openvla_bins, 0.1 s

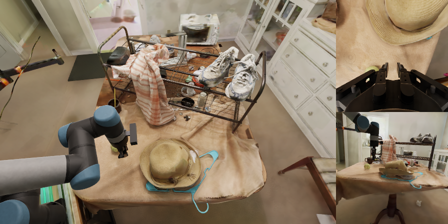R -206 189 746, 1 62 78, 17 77 -62, 23. Camera 849, -1 -59 -81

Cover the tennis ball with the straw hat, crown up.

140 141 110 125 131 134 70
